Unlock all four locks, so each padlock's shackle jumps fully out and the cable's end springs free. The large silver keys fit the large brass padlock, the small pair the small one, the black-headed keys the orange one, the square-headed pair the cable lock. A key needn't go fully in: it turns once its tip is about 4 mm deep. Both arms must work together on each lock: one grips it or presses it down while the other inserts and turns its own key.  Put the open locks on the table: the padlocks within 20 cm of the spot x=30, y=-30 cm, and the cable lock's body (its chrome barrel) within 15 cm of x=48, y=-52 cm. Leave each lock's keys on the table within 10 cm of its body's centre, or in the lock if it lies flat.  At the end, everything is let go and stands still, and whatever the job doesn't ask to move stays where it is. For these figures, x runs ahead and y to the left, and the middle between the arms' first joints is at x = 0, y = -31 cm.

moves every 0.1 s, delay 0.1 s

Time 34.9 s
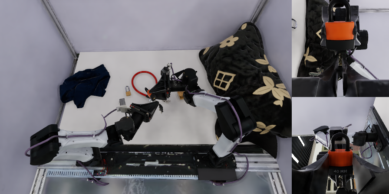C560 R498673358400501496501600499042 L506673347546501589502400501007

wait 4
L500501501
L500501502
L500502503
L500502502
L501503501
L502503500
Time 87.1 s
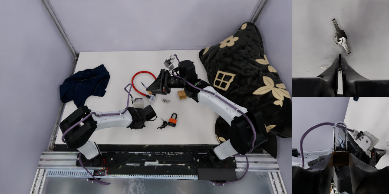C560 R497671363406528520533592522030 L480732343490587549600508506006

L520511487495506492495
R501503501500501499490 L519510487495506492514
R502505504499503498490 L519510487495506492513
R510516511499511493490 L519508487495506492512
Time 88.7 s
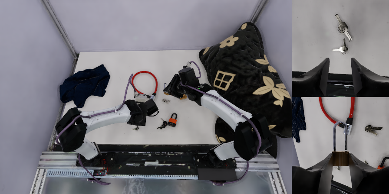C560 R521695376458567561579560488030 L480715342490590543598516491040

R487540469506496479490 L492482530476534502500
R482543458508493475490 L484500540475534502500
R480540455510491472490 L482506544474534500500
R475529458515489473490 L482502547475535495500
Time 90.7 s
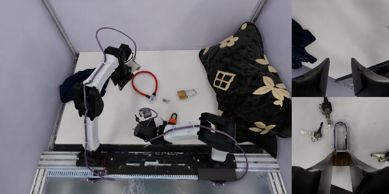C560 R494732335472571564593504536030 L455701387499600509569507428040

R512506505505502495513 L511501501500501494500
R511503505506502496512 L507500501500501496500
R512504505505502496500 L504500501
R513504505505502495500
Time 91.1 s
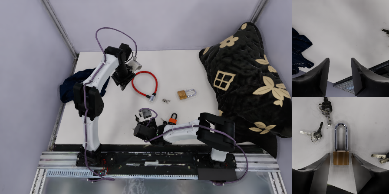C560 R493732335472571564593504536042 L458702387504600509569503428040

R513505504505502495500
R512504504505502495500
R509502503504501496500
R505501502502501498500
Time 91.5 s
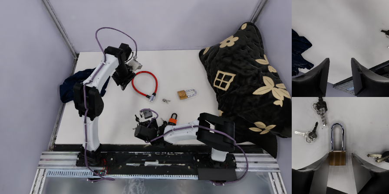C560 R496733335475570567594500535042 L459701387506599509569502428040

R503501502
R502501501
hold
hold
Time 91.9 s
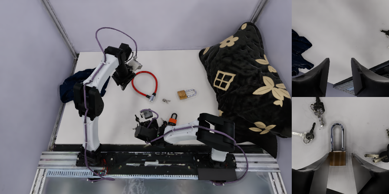C560 R496733336476569568594499535042 L459702387506599509569502428040

hold
R501502500
R503500499499500498500
R503497499
R505492498499500497500
R506487498499500496500
R507475498499500496500 L500500500
R505462499499500497500 L501500500500501500500
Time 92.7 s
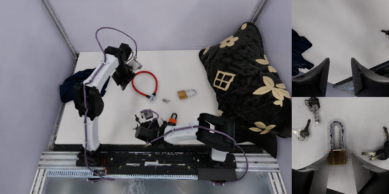C560 R499734335479571568594494535042 L459702387505599509569503428040

R503446499498501499500 L508502499500508498500
R504436498498502499500 L514505498499514497500
R512433501496506501500 L527510496498525495500
R521435502495510501500 L538515494497533493500
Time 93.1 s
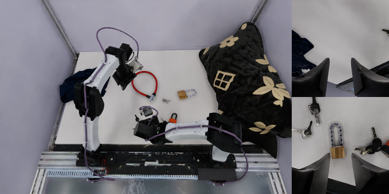C560 R499722335482572567593492535042 L460702387506599509564503423040

R536452511494516504500 L545519490495541491500
R545467518494521506500 L548521486494545490500
R560482523493526506500 L547516483493546490500
R569491522492529506500 L546510482493546489500
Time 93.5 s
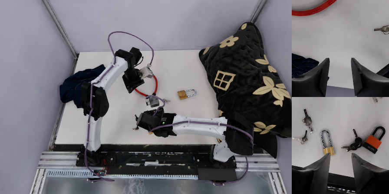C560 R508709340489573568598495521042 L472707385512599501531497405040

R578498518491531503500 L546504482493546488500
R580499515490533503500 L546499481493545488500
R581490510489535501500 L545498480493544488500
R583482505488537500500 L545499478493544487500
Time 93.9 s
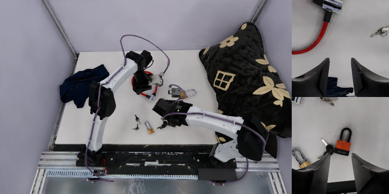C560 R531708350511576564599496488042 L486709384519598493487495401040

R580468503489539501500 L544500478493543486500
R574453505491541503500 L544500478494542485500
R567443511495542506500 L548499483497541483500
R565443512496542506500 L552498487501540481500
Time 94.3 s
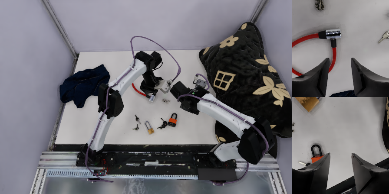C560 R556700356535580548586493449042 L500709382525595484448499415040

R560451514496539506500 L552514491501537482500
R554459515496536506500 L550531493501534484500
R539467516499528507500 L537542493499526488500
R528472516502521507500 L528545495498519491500
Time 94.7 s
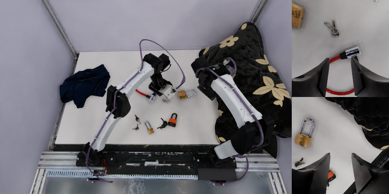C560 R576684366549581533558497419042 L515713382531593478422511438040

R512482509503512506500 L516534494497511494500
R502489505503506506500 L508526493496505496500
R497494499502503505500 L501520488494502499500
R496494498501502505500 L497516484492501500500
